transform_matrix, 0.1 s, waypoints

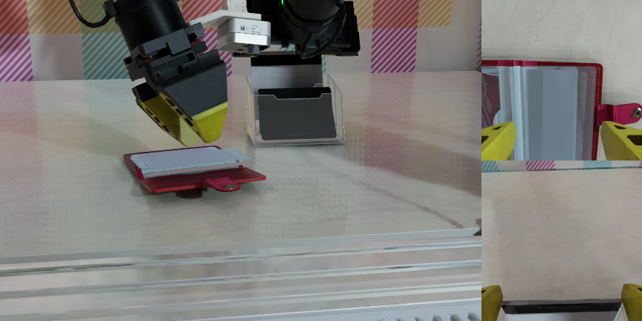R 377 -100 100, 88 -1 -47, -2 -100 -1, 84. L 200 21 46, -21 -36 -91, -93 -21 30, 60. Camera -373 65 197, 94 -14 -30, -14 -99 0
right matrix: 0.467 -0.016 0.884 0.377 -0.012 -1.000 -0.012 -0.100 0.884 -0.005 -0.467 0.100; gripper: 0.084
left matrix: 0.301 -0.931 -0.206 0.200 -0.907 -0.213 -0.364 0.021 0.295 0.297 -0.908 0.046; gripper: 0.060

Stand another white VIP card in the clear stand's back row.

right matrix: 0.496 -0.021 0.868 0.373 -0.005 -1.000 -0.022 -0.102 0.868 0.007 -0.496 0.082; gripper: 0.080
left matrix: 0.300 -0.933 -0.200 0.200 -0.908 -0.214 -0.361 0.021 0.293 0.290 -0.911 0.046
